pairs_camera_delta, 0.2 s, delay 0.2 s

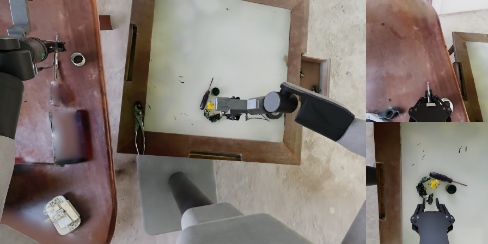R 171 -49 858, -42 3 91, 6 -100 6, 34. L -386 -238 658, -16 -41 90, 99 -1 17, 5. Camera 849, 17 -5 -98

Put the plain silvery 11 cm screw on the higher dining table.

R: position x=-2 y=+1 z=+10 rotation rx=-0.3 ry=-0.3 rz=+0.0 grip=-6 | L: position x=-3 y=+2 z=+13 rotation rx=-0.3 ry=-0.1 rz=+0.0 grip=+13
